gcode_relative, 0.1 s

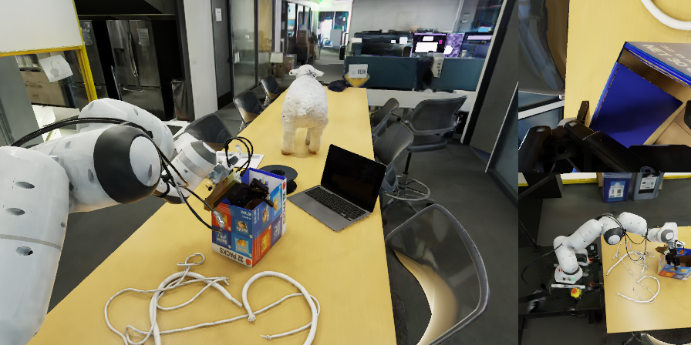R 759 -39 162, 12 -72 -68, -16 66 -73, 88. Camera -7 -272 706, 85 27 -44, 30 -95 -1

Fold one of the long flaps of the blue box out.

G91 G1 X0.0 Y0.0 Z0.0 A0.0 B-0.1 C0.0 S88.2
